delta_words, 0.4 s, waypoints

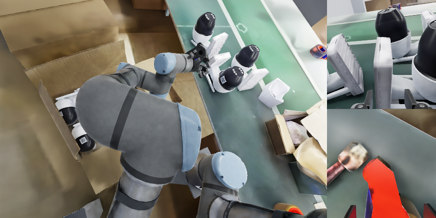R 685 640 -209, 0 100 0, -68 0 73, 87. L 364 609 517, 80 40 44, 42 15 -90, 45. Camera 727, 22 90 38, 97 -24 0

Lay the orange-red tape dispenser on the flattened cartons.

R down 26 near 4 ccw 2 open 1 L down 1 tipaway 0 open 1
